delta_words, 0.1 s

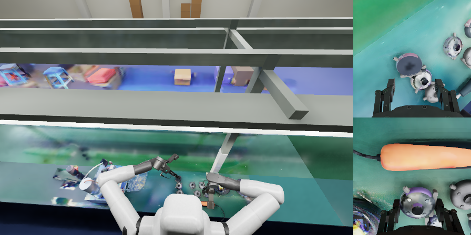R 228 1172 291, 1 100 -4, -100 1 9, 53. L -23 1119 405, 46 89 -2, 73 -38 -57, 62. Camera 1203, -1 72 69, 100 1 0

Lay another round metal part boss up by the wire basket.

R down 3 tipaway 0 close 41 L down 2 away 4 ccw 1 tipleft 2 open 1
